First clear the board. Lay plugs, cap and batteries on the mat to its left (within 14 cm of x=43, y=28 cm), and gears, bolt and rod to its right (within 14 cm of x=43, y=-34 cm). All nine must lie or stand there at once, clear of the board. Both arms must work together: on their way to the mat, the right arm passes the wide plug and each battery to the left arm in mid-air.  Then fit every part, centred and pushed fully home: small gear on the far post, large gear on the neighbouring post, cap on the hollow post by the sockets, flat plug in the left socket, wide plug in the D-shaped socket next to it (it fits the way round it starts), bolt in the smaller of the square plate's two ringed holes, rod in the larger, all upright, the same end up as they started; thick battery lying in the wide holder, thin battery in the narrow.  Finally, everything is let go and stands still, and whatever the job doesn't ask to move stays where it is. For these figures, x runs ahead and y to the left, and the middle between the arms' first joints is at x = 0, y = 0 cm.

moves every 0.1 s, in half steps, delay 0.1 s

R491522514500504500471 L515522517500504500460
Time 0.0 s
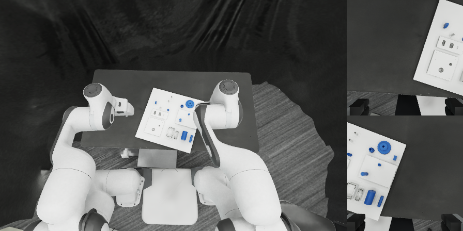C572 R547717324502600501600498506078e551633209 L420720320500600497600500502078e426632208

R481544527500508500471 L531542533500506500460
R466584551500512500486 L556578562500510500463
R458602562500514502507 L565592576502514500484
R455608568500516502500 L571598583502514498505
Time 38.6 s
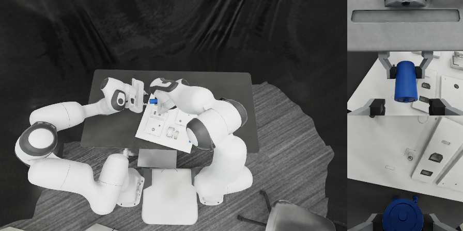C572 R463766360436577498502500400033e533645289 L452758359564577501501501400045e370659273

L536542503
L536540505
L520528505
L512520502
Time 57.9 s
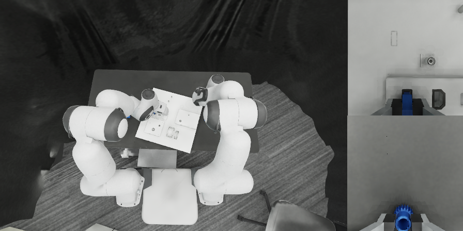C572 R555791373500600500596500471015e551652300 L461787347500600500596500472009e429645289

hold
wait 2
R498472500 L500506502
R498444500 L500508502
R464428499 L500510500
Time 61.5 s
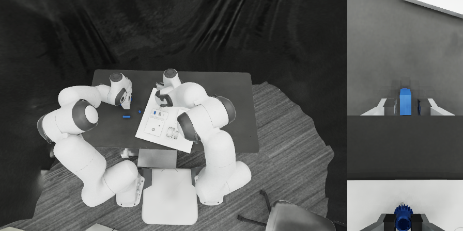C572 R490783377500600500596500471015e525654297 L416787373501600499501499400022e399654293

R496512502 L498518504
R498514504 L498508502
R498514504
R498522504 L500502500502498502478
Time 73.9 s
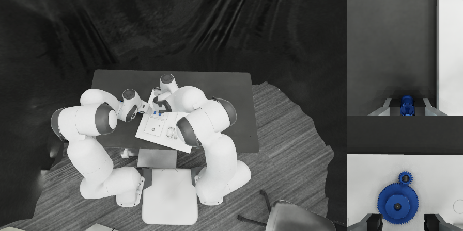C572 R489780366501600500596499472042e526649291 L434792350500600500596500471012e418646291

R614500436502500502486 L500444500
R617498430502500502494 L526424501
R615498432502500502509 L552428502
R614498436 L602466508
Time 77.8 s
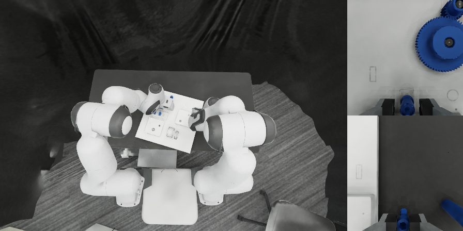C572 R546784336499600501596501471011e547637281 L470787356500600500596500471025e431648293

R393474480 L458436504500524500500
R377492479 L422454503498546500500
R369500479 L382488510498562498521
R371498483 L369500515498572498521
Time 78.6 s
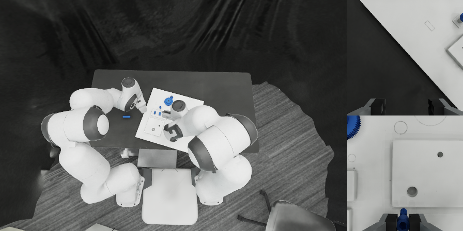C572 R497778328499600500596501472011e532635272 L431778362499600500545501411044e412643285

R388500486 L385498516498566498500
R400500488 L401498512500560500500
R430510493 L428498509500548500500
R448520496 L438498510500538500500
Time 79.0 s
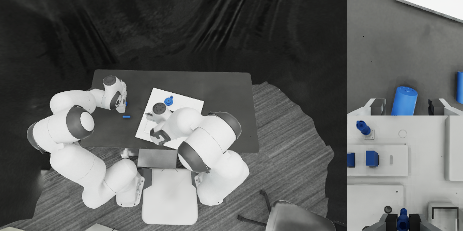C572 R474779325499600500596501472011e524638273 L408778365500600501500501400044e399646284

R476526499 L458498504498526500500
R490522502 L472498503498516500500
R502508502 L490496502498508500500
hold
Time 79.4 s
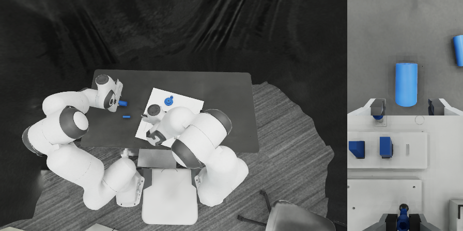C572 R469783324499600500596500471011e519642276 L400778366500600500483500401044e395647283

R500496500
R500496500
R502496500
R502496500
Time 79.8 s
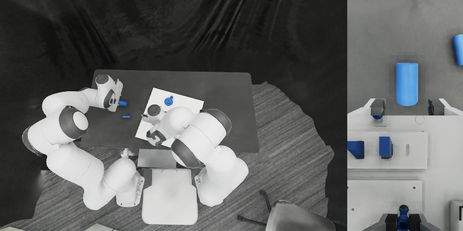C572 R469784324499600500596501471011e519642277 L400778366500600500483500402044e394647283

hold
hold
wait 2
R498504500 L510518496
R496508498 L520538495
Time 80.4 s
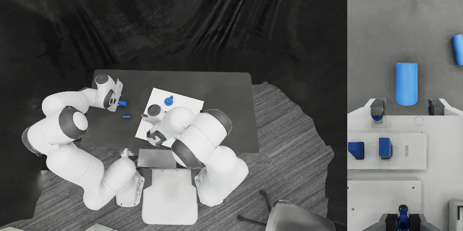C572 R469783324500600500596500471011e519642277 L400778366500600500482500402044e394648283

R498514500 L516554499
R498516502 L504556504
R498516504 L492538506
R498514502 L498526504
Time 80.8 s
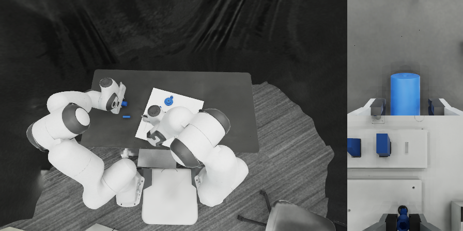C572 R469785324500600500596500471011e518643277 L402787365500600499482499402044e393652288

R498512500 L502512502
R498508500 L500506502
L498502502502500500477
L500502502502500500477
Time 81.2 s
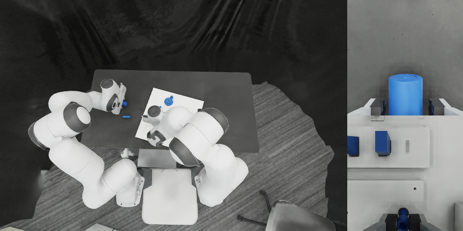C572 R469786324500600500596500471011e517644278 L402789365500600499482499402038e393653289

L500502502502500500489
L500502500500500500489
L500502500500500500489
hold
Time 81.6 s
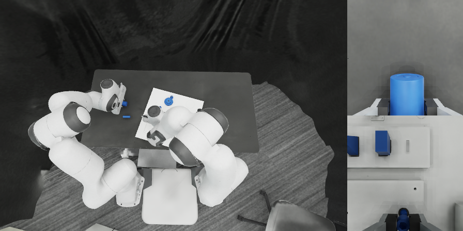C572 R469787324500600500596500471011e517644278 L402789366500600500482500402033e393654289

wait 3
R500502500
R500506500
R500510500
R500510500
R500506500500500500514 L500474500
R500506500500500500512 L500446500
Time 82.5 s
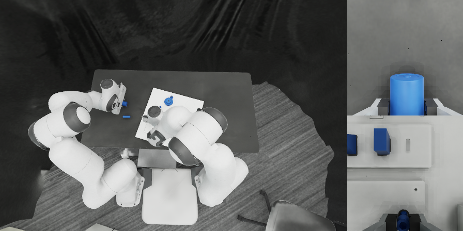C572 R469788324499600500596501471011e517644279 L402789366500600500482500402033e393653288

R500478500500500500512 L519422487500492500490
R502446502 L539422471500482500490
R532428503 L582458447500466500490
R560438500 L602486436500452500490
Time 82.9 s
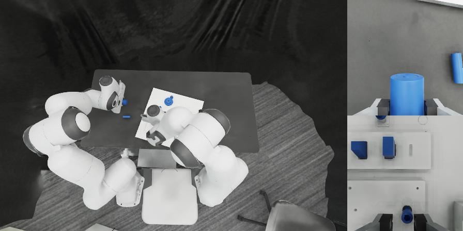C572 R468782325499600501596501471021e519641276 L407777362500600500493500400033e399645282

R606472504498500500510 L617500426500448500490
R626490507500500500510 L613496430500448500490
R638498507500500500506 L605490432502448502490
R636496507 L609492432502448502490
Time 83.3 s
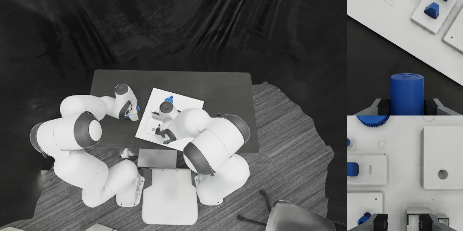C572 R489776326500600500596500471031e530635270 L431776348500600500530499405033e411638278

R632494507 L611496430502448500490
R634494509 L609496432500448500490
R634496507 L607494432500448500490
R634494507 L609494432502450502490
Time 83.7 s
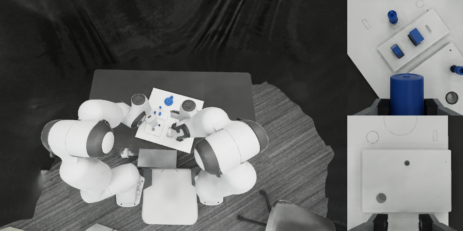C572 R517776328500600500596500471031e539632268 L454776334500600500564499423033e423635274

R630494507 L609494432502450502490
R630496507 L605496434502450500490
R614496504 L590496443500454500490
R602496504 L580496449500460500490
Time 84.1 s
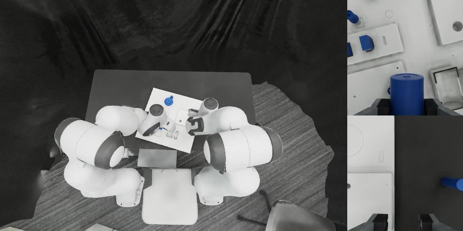C572 R543775330500600501596500471031e547631267 L476776320500600500588500452033e433634270

R576496501 L557506462500472502490
R564498502 L545516474502480502490
R542498502 L518526491500488500490
R530500501 L508526500
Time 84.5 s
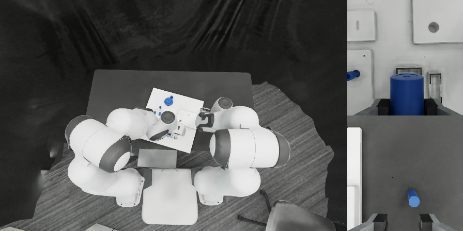C572 R559775331500600501596500471031e551631267 L488778312499600500595501470033e438635271

R512500498 L496512504
R504500496
L504494500
L502494500
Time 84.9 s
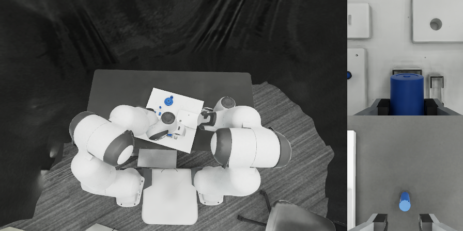C572 R561775332500600501596500471031e552631267 L488781312500600499596500470033e439637275

L500496500
hold
hold
hold
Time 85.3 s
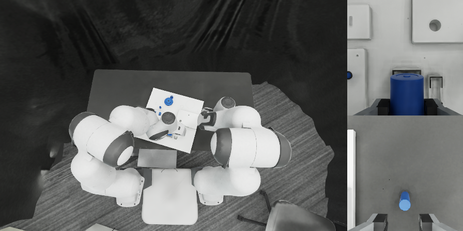C572 R561775331500600500596500471031e552631267 L489781312500600500596500471033e439636274

hold
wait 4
R504520506 L500504502
R506538510 L500510502498498502490
R504554510 L502514502
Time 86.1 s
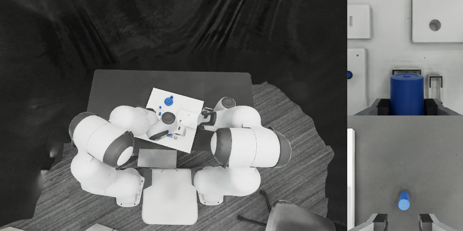C572 R562776331500600500596500471031e552632269 L488781312500600500596500471033e439636274

R500552508 L504516502
R498534504 L502514502
R500522504 L500512502
R500510504 L500516502
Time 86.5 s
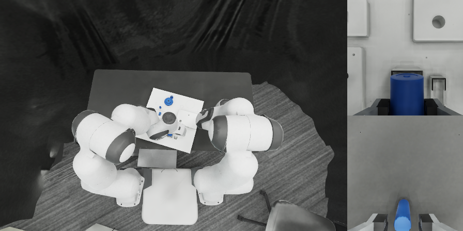C572 R562785332500600500596500471031e552636279 L488783312499600499596501471033e440638277

R500506502 L502518502
R500504502500500500469 L502522500
R500504502500500500469 L502520502
R500504502500500500484 L502516502
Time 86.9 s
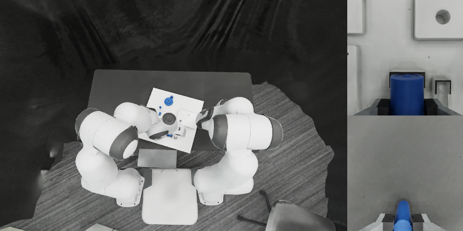C572 R562785332500600500596500471016e552637280 L489786312499600499596501471033e442640279

R500504502500500500485 L500514502
R500504502500500500485 L500508502
R500504502500500500485 L500506502
R500504502 L500504502
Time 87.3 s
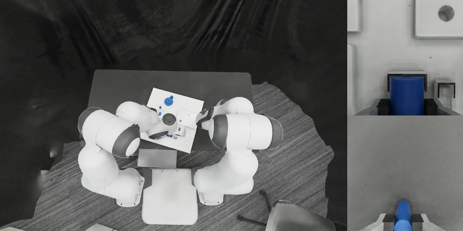C572 R562785332500600500596500471015e552637280 L489788312499600499596501471033e443641281

R500504502
R500504502
hold
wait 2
R500472500 L500504502500500500514
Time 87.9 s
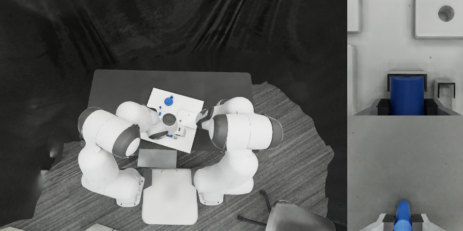C572 R562785332500600500596501471015e552636279 L489788312499600499596501471033e443641281

R500442500 L500504502500500500512
R478418495 L498474502500500500511
R500500500 L500500500
R500500500 L500500500
